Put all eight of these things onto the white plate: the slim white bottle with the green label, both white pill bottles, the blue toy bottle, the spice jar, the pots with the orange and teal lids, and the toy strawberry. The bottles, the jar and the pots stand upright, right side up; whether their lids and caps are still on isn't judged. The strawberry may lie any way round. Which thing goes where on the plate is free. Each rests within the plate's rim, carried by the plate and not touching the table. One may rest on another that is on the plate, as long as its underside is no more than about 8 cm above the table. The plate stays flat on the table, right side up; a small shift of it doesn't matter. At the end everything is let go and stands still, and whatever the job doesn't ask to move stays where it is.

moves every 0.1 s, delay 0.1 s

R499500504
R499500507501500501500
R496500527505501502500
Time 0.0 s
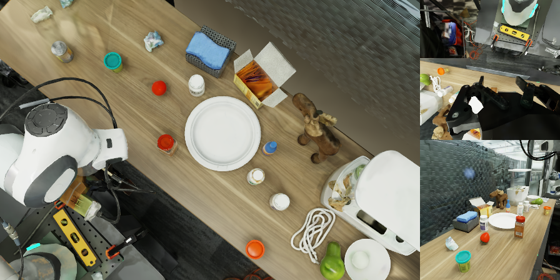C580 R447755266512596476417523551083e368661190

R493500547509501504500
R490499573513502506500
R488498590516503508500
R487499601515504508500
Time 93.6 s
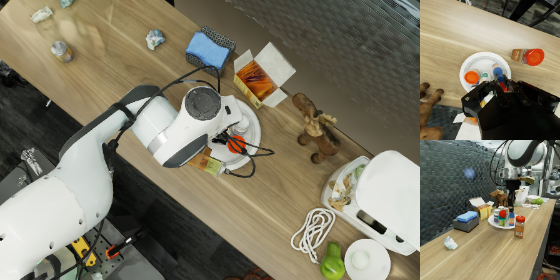C580 R499780298499600499408499540023e417665228

R508505507501500499514
R508500506501500499506
R507493505
R503479503
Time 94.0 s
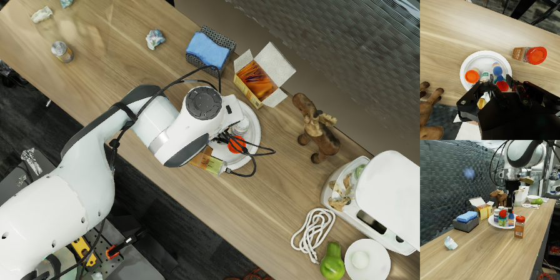C580 R501780299500600499408500540037e418665228

R500466501500499500500
R482467496500495500511
R465472491499491501511
R440481485499484501524
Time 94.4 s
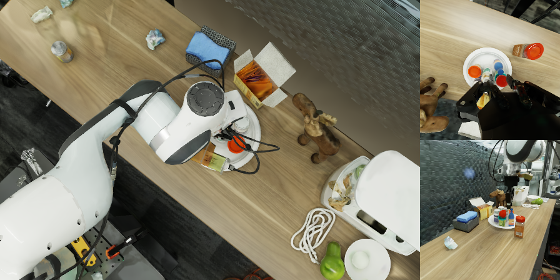C580 R501773301501600501408501539048e415664227

R422489480499480501516
R420493477499480501524
R426494477500482500516
R447498481501487500508
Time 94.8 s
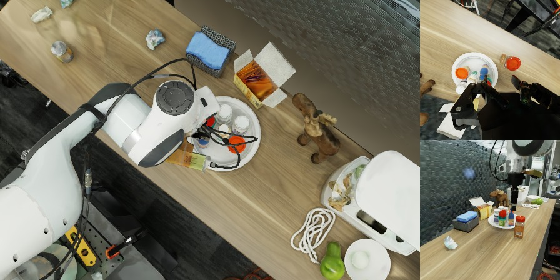C580 R483772298500600498403500522072e406660221

R466504486502491500500
R480510490502495500500
R488515494503497500500
R491512497502497501500
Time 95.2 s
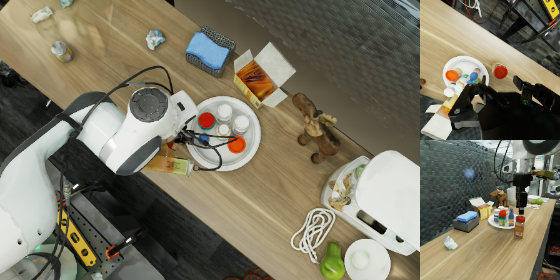C580 R477773295501600498401501517073e400658218

R492507498502497501500
R493503499502498501500
R494501500502498501500
R494501500
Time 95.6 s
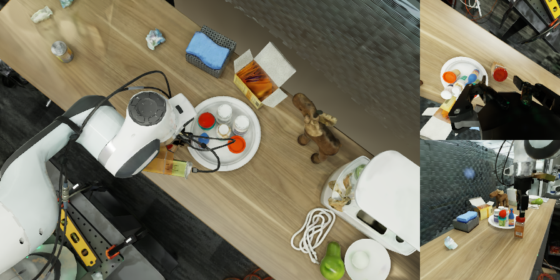C580 R476775294501600498401501516073e400658218

R494501500
R494501500
R495500500
R497498500
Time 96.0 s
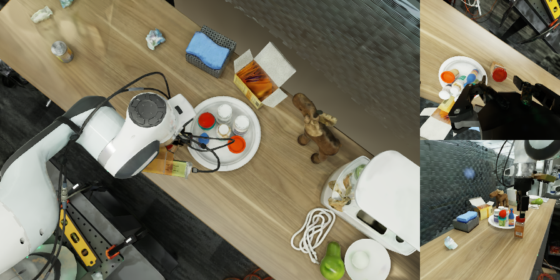C580 R475776294500600499401500515073e400658217

R498497499
R498497499
R499498499
hold
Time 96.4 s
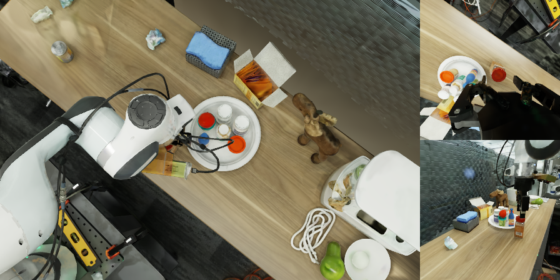C580 R474776294500600500401500515073e400658217

hold
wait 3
R500506500
R500512500
R501518501
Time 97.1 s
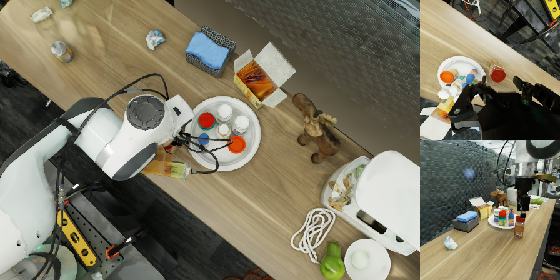C580 R474776294500600500401500515073e399658217

R502522502
R503519503500500500495
R504514503500500500495
R504509503500500500492
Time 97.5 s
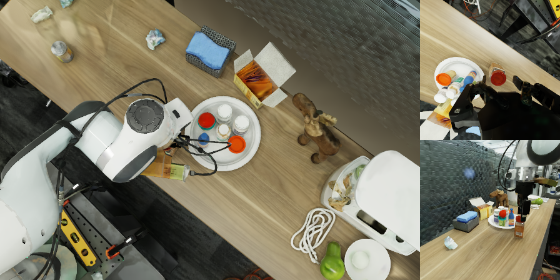C580 R474780294500600500401500515069e400658218

R504506503
R503504503499500500492
R503505503499500500495
R503505503499500500491
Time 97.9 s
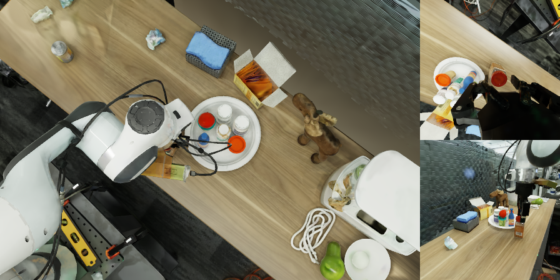C580 R474781294500600500401500515058e401658218

R503504503499500500495
R504502502499500500460
R504500502500500500460
R503498501500500500460
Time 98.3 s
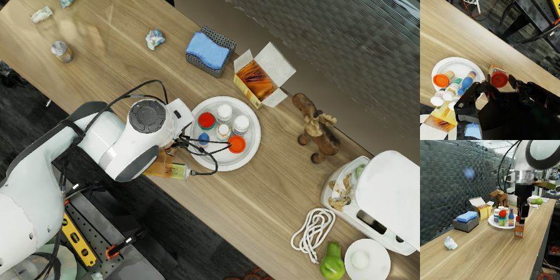C580 R474782294500600500401500515043e402659219

R502498500500500500460
R501498499500500500460
R501498499500500500460
R500494499
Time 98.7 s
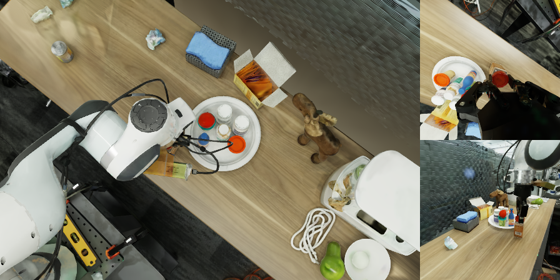C580 R475782295500600500401500515043e402659219

R500490499
R500477498
R499465497
R503464492499498500490
R507466487499497500490
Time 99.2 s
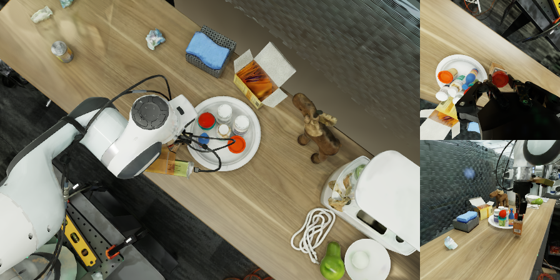C580 R476778296500600501401500515043e402659219

R517477480499494500490
R526487474499492501490
R536493470499490501490
R543497469499489501490
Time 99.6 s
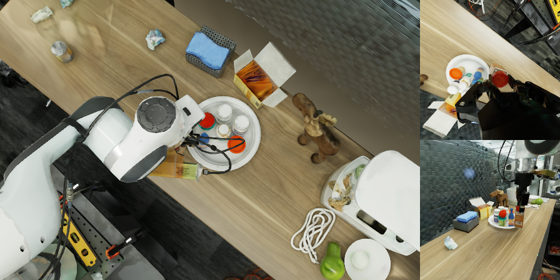C580 R482771292501600501401501510043e401658217

R549499473499488501490
R552500478498488502490
R551501491498489502490
R549501503498490502490
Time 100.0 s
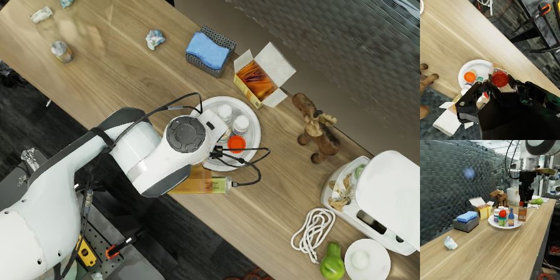C580 R498771283502600501400502498043e407660218

R537502517499493502490
R527502526499495502490
R515506526499497502490
R507510524499498502490
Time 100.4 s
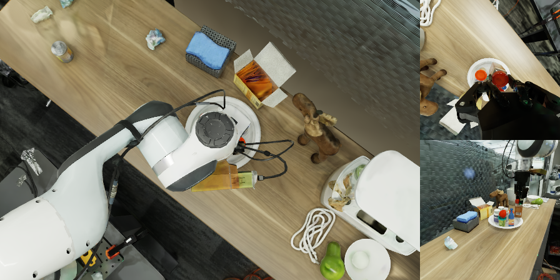C580 R508771288502600500400502494043e415663223

R502516517
R499520510
R499517506
R500512504
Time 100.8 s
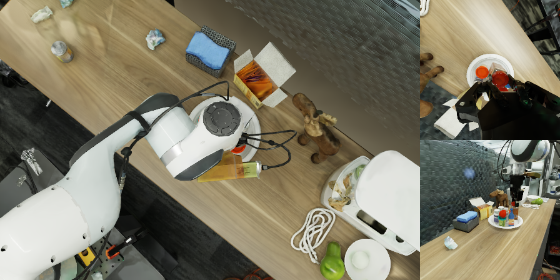C580 R509777291500600499400500492043e419665226

R500505504
R500501504
R500498504
R500498504
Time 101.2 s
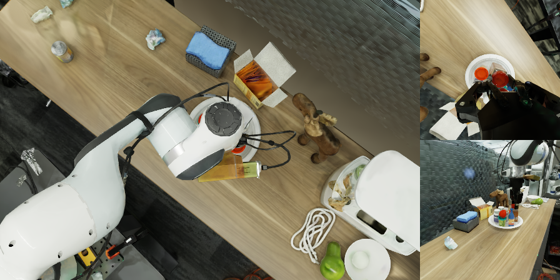C580 R509778291500600499400500492043e420666227

R500498504
R499499504
R499499503
R499499502
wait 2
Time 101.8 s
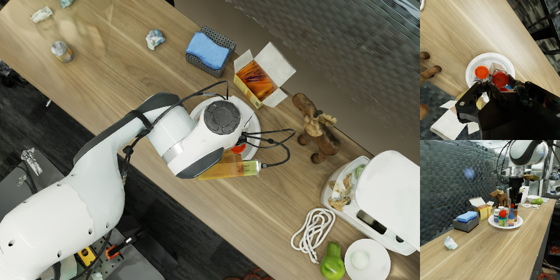C580 R509778292500600500400500492043e420666227

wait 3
R501503500
R502506501
R502509502
R502513502
R502513502
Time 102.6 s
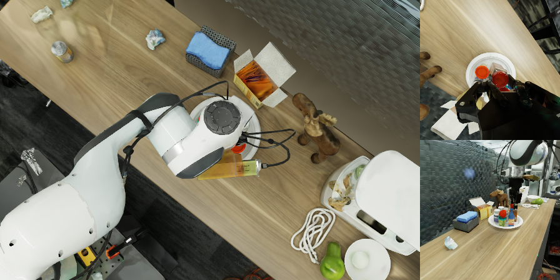C580 R509779292500600500400500492043e420666228

R501513501
R501509501
R500506500
R500504500500500500520
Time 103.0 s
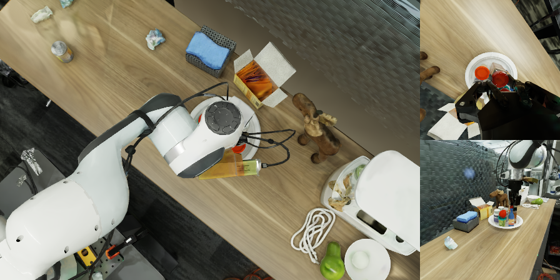C580 R510782293500600500400500492043e421667228

R500502500500500500520
R500502500500500500520
R500502500500500500514
R500498500500500501505
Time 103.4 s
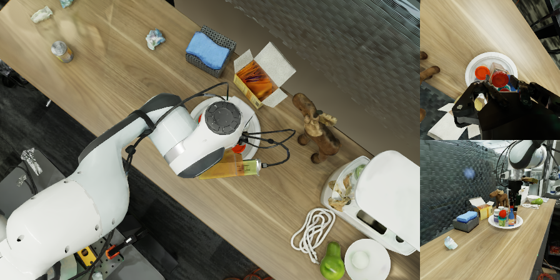C580 R510782293500600500400500492063e421667228

R499493500
R500473502
R499452504
R499433520500500501509
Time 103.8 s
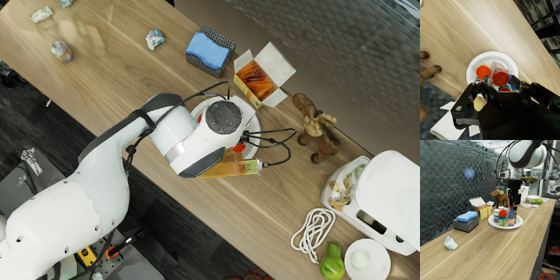C580 R511778294501600500400501492063e421666228

R499421536499500501509
R500434551499500501516
R501453561499499502509
R502478551498499502509
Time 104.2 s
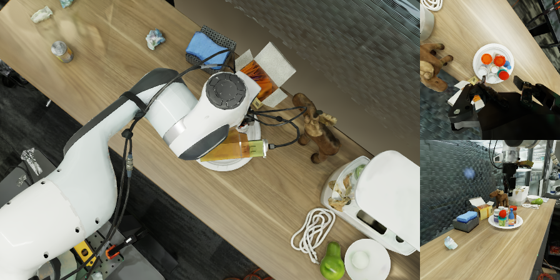C580 R511759303502600502400502493078e419666229

R504497539497499503500
R505506522497500503500
R504507511497500503500
R502503505498500502500
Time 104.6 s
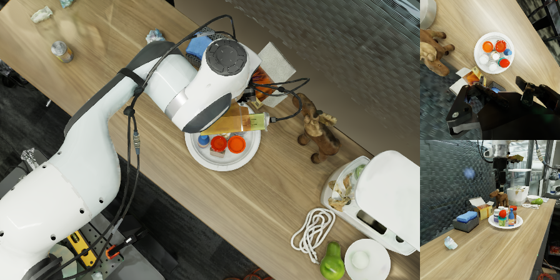C580 R512756315502600501400502492083e423669233

R500499502
R498498501
R497498500
R498499501
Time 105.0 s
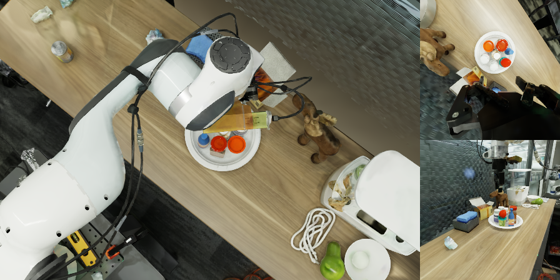C580 R513755315501600501400501492083e424670235

R498500501
hold
hold
hold
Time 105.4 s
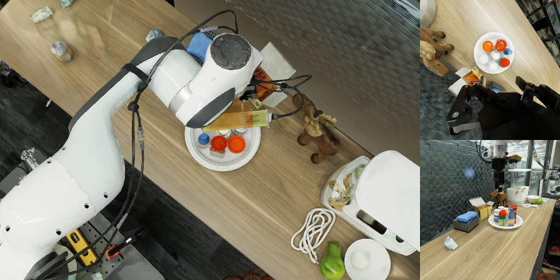C580 R512755315500600500400500492083e424670235

hold
hold
hold
hold
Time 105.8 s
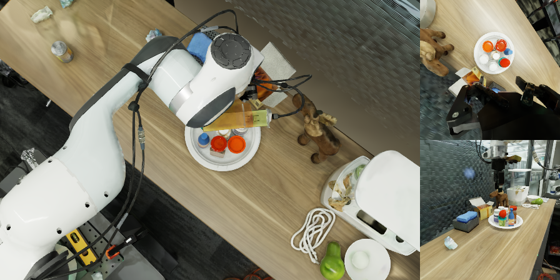C580 R512756315500600500400500492083e424671235

hold
hold
hold
hold
